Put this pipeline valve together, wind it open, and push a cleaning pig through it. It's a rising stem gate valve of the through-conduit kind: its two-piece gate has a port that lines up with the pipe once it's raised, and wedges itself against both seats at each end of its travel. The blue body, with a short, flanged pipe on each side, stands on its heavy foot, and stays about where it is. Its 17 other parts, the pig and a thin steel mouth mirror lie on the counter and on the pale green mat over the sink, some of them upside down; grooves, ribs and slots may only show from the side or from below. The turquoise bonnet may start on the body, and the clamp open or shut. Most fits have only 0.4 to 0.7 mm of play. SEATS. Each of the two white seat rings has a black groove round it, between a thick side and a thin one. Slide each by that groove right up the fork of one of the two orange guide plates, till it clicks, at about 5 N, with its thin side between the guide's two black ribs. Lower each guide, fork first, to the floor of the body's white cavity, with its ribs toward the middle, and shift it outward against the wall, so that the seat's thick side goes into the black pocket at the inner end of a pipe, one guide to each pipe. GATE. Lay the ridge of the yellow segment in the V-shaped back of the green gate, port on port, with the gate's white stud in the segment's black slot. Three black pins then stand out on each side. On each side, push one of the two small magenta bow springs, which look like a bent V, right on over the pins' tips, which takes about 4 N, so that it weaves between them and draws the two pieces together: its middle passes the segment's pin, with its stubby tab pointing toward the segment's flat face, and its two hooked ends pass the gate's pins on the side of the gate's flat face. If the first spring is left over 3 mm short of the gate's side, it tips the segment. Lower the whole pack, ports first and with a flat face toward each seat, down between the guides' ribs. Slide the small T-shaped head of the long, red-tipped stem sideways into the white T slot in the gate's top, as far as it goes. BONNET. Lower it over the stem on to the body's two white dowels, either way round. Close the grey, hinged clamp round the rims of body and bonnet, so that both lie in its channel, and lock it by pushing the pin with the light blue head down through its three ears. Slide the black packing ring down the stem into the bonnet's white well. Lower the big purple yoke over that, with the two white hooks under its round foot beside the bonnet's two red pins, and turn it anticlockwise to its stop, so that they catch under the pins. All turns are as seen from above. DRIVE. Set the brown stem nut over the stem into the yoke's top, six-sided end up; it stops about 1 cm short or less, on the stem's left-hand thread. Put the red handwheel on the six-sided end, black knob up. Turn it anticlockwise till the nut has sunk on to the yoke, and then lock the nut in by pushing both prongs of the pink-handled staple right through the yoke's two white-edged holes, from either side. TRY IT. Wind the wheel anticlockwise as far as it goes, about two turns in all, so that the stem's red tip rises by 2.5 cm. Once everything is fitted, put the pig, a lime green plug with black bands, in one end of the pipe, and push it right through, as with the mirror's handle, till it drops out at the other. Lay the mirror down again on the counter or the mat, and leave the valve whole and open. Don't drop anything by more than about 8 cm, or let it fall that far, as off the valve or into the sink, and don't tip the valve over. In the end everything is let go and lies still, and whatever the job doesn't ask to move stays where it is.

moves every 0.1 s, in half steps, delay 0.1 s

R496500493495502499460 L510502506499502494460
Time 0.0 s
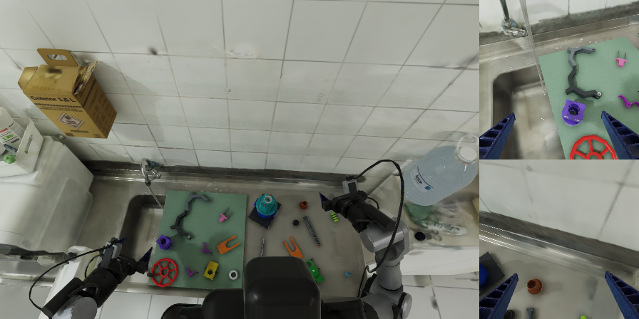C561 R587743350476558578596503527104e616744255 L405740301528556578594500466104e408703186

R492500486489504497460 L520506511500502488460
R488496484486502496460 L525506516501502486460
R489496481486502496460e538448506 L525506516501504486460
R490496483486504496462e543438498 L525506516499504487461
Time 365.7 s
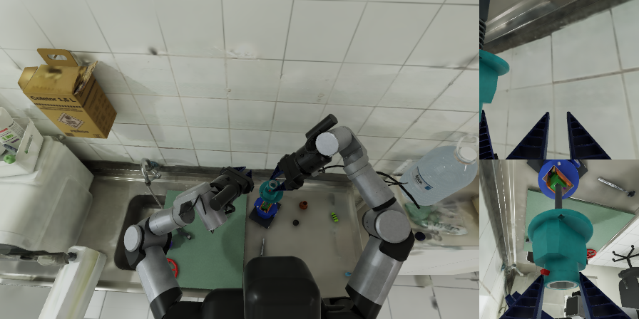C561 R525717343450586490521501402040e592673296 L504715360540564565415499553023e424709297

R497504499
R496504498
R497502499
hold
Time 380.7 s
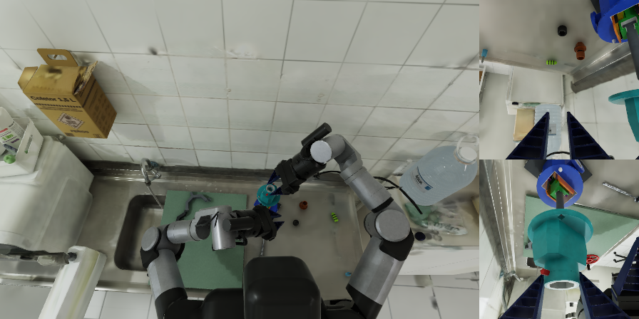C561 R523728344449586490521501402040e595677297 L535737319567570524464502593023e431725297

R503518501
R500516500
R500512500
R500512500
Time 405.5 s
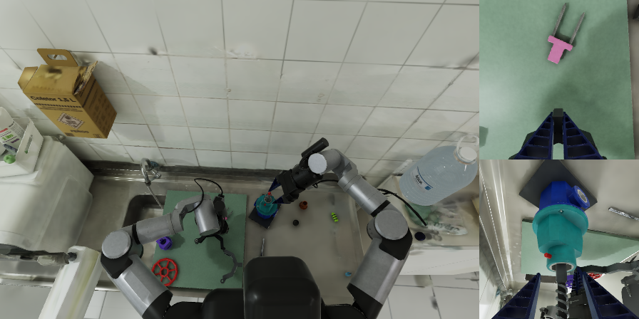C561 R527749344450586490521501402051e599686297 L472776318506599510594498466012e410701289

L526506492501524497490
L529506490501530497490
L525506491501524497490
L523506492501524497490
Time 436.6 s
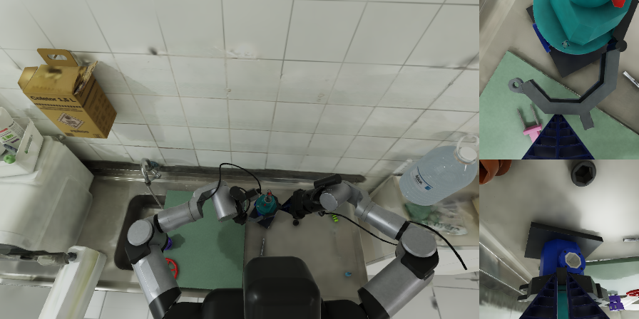C561 R540771340452587511478500403012e618690283 L498770336525596515551500414000e425708298

R494500501 L510498526
R494500501 L513496527
R494500501 L516496528
R494498501 L518496527
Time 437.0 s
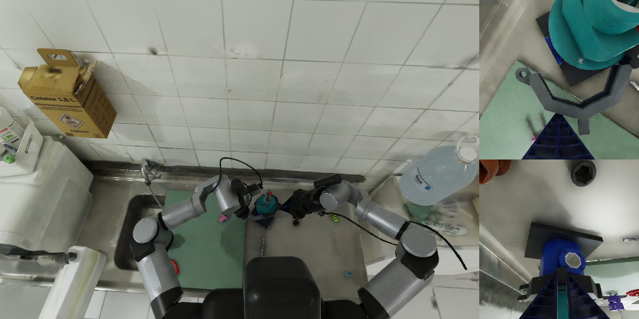C561 R540771340452587511478500403012e618690283 L500770341525596515551500414000e429709300

R494498501 L517496525
R494500501 L520498523
R494500501 L521498520
R494500501 L520498519
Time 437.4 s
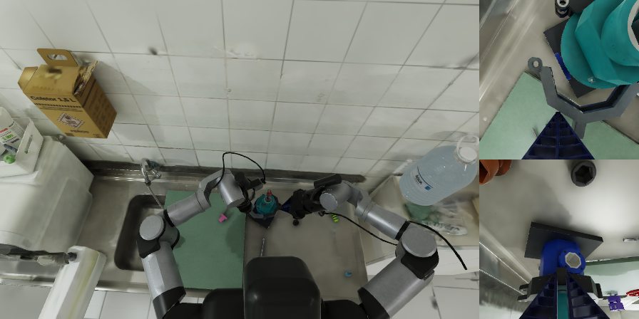C561 R540771340452587511478500403012e618690283 L503770346525596515552500414000e434709302

R494498501 L519496517
R494498501 L517496513
R494500501 L516496512
R494500501 L516498512
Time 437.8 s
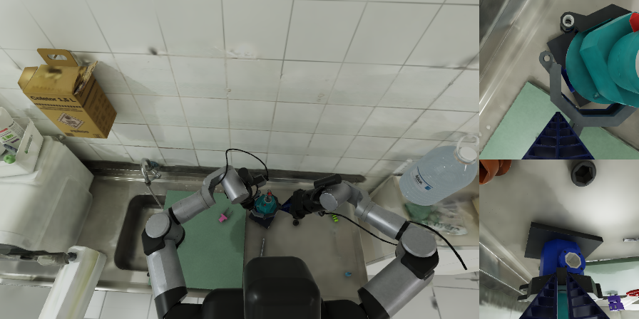C561 R540771340452587511478500403012e618690283 L506770349525596515552500414000e438709303

R494498501 L517498509
R494498501 L516498507
R494500501 L515496505
R494500501 L513496506
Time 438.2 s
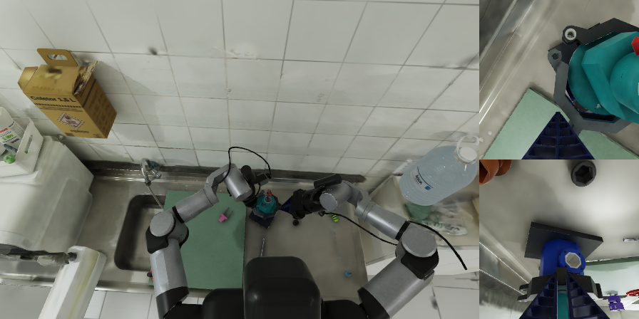C561 R540771340452587511478500403012e618690283 L508770351525596515552500414000e441708304

R494498501 L513498506
R494498501 L509498504
R494500501 L508498502
R494500501 L511498503
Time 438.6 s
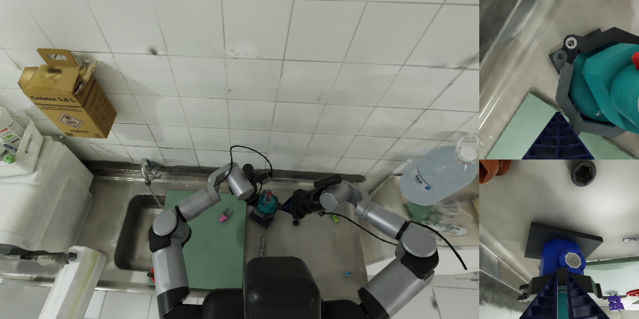C561 R540771340452587511478500403012e618690283 L509770352525596515552500414000e443708304

R494498501 L511498503
R494498501 L510496501
R494500501 L510496501
R494500501 L511498503
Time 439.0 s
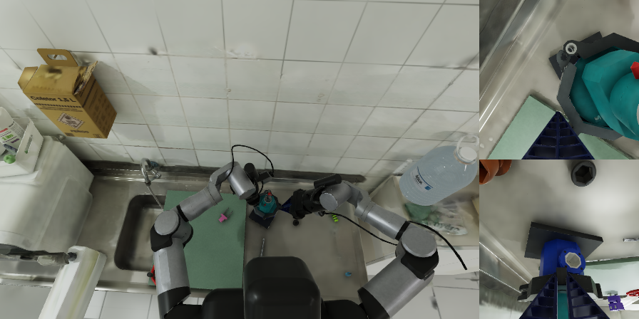C561 R540771340452587511478500403012e618690283 L511770352525596515552500414000e444708305

R494498501 L511498503
R494498501 L510498501
R494500501 L510498501
R494500501 L510498501
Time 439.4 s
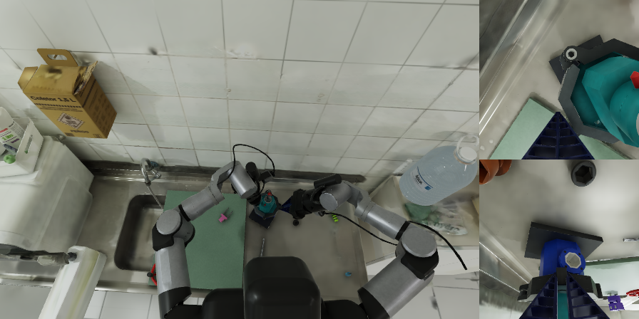C561 R540771340452587511478500403012e618690283 L512770353525596515552500414000e445708305

R494498501 L512498500
R494498501 L512498500
R494500501 L509496499
R494500501 L506496499
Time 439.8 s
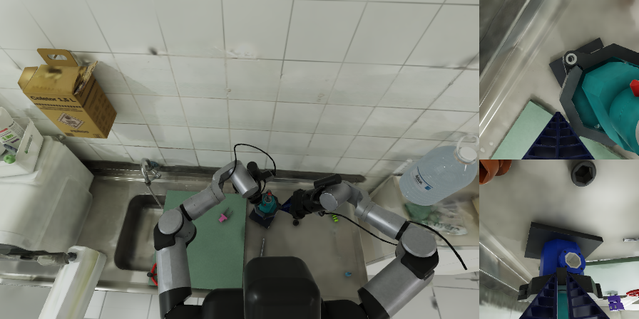C561 R540771340452587511478500403012e618690283 L513770354525596515552500414000e447708305

R494498501 L506498499
R494498501 L505498497
R494500501 L505498497
R494500501 L505498497
R494498501 L505498497
R494498501 L505498497
R494500501 L503500498
R494500501 L503500498
R494498501
R494498501
R494500501
R494500501
R494498501
R494498501
R494500501
R494500501501498502514
R494498501501498502512
R496498500499500503509
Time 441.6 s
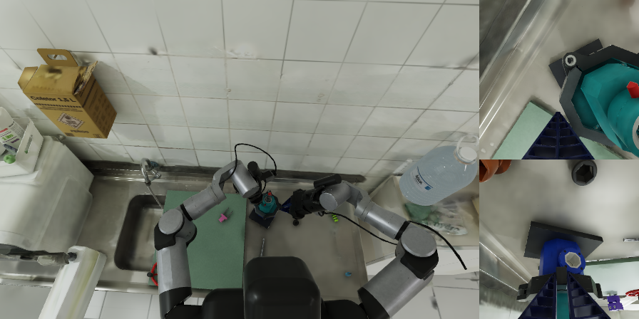C561 R539771340451587511479501402023e617691283 L513769354525596515551500414000e447708305

hold
hold
hold
R507490500500500500505 L497494502
R511478498500500500505 L492486507
